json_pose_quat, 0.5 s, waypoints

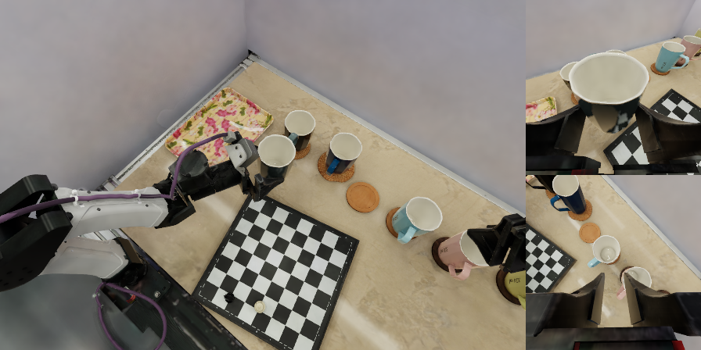R 494 -239 240, 54 60 -59, 76 -65 2, 33. L 387 173 166, 89 -45 -7, -45 -89 1, 78. Camera 142 -1 762, 32 27 -91, 62 -78 -1
{"right": {"position": [0.494, -0.239, 0.240], "rotation": [0.180, -0.808, -0.376, -0.415], "gripper": 0.033}, "left": {"position": [0.387, 0.173, 0.166], "rotation": [0.163, 0.713, -0.167, 0.661], "gripper": 0.078}}

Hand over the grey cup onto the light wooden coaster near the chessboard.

{"right": {"position": [0.453, -0.167, 0.296], "rotation": [0.225, -0.770, -0.446, -0.397], "gripper": 0.034}, "left": {"position": [0.370, 0.116, 0.187], "rotation": [0.268, 0.636, -0.273, 0.670], "gripper": 0.058}}
